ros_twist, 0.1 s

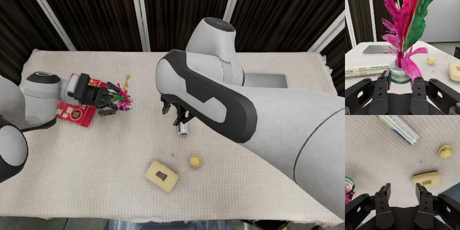R 490 15 196, -29 28 -92, -70 -72 1, 44. L 560 191 112, -9 -99 -13, -100 10 0, 30. Camera 245 2 846, 36 1 -93, 7 -100 1

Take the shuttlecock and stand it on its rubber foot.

right_twist: {linear: {x: 0.142, y: 0.148, z: -0.003}, angular: {x: 0.49, y: 0.54, z: -0.03}}
right_gripper: {position: 0.044}
left_twist: {linear: {x: 0.000, y: 0.000, z: 0.000}, angular: {x: 0.00, y: 0.00, z: 0.00}}
left_gripper: {position: 0.000}
